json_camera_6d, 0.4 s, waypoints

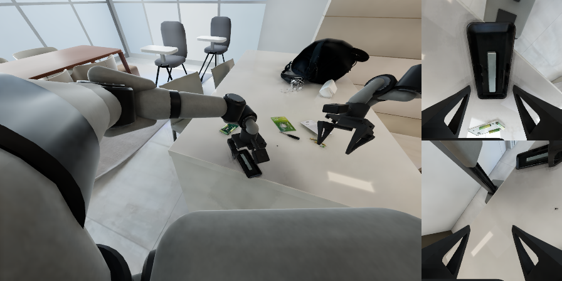R 389 16 451, -38 91 18, -33 -32 89, 80. L 132 55 569, 1 71 70, -96 20 -19, 82. Base. Camera 459, 0 -71 -71
{"right": {"position": [0.389, 0.016, 0.451], "rotation": [-0.861, -0.282, -0.423, -0.332, -0.318, 0.888], "gripper": 0.080}, "left": {"position": [0.132, 0.055, 0.569], "rotation": [0.280, 0.674, -0.684, -0.960, 0.201, -0.195], "gripper": 0.082}, "base": [0.000, 0.000, 0.000]}

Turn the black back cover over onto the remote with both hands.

{"right": {"position": [0.389, 0.016, 0.451], "rotation": [-0.861, -0.282, -0.422, -0.331, -0.318, 0.888], "gripper": 0.080}, "left": {"position": [0.132, 0.054, 0.570], "rotation": [0.290, 0.675, -0.679, -0.957, 0.207, -0.202], "gripper": 0.075}, "base": [0.000, 0.000, 0.000]}
